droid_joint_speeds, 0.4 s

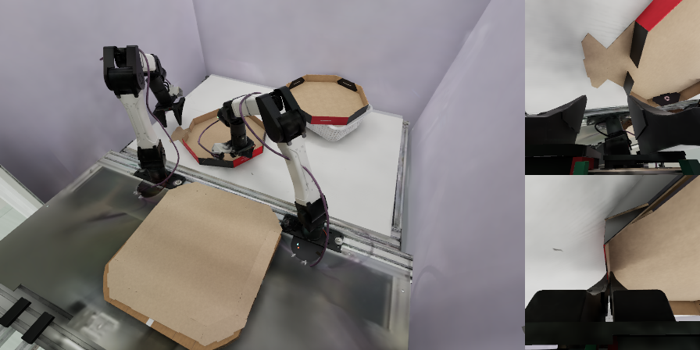R joints 61 123 93 -61 1 -89, 224 29 18, -1 -2 -100, 49 87 -2, 1. L joints 29 98 69 -64 13 12, 237 400 67, 7 -23 -97, 29 -93 23, 71. Camera -439 -318 735, 61 26 -74, 40 -92 0

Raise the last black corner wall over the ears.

[0.00, 0.00, 0.00, 0.00, 0.00, 0.00, 1.00, 0.00, 0.00, -0.01, 0.01, 0.01, 0.01, 0.18]
